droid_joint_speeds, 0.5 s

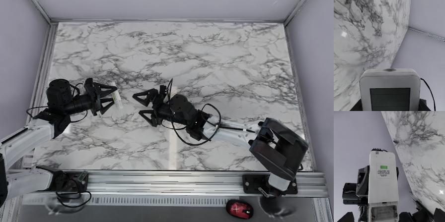R joints 58 115 64 37 -13 103, 270 96 141, 31 92 -25, -35 -13 -93, 92. L joints -14 82 32 20 44 -86, 313 195 130, 43 -83 -36, 43 -16 89, 55. Camera 20 -7 863, 30 0 -95, 1 -100 0

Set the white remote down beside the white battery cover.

[0.00, 0.08, 0.05, 0.22, 0.01, 0.02, 0.01, 0.00, 0.04, -0.04, 0.15, 0.00, 0.00, 0.53]
